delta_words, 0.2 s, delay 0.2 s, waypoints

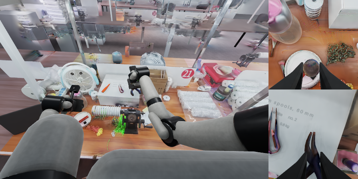R 18 522 551, -14 84 52, 96 -2 28, 20. L -305 552 393, 5 83 56, 100 -1 -7, 25. Base. Camera 689, 3 71 70, 100 -4 0

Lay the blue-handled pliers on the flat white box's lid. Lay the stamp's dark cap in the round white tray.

R left 6 up 1 away 2 close 14 L left 37 down 61 near 28 tipnear 1 ccw 3 tipleft 1 close 11
